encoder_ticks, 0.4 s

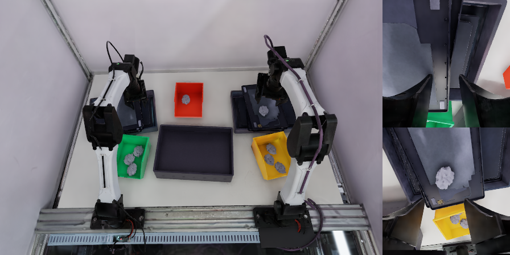R joints 3 113 108 -65 5 13, 425 -291 162, 35 -7 -93, -18 -98 1, 68. L joints -6 134 124 -66 -6 -18, 482 265 83, 25 6 -97, 23 -97 -1, 45. Camera -174 -1 953, 52 3 -85, -1 -100 -3
2084,3330,3276,1309,2106,2191,68,1984,3575,3462,1296,1982,1846,45

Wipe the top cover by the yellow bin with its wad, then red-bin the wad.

2084,3337,3276,1311,2109,2208,68,1984,3576,3464,1294,1979,1846,1
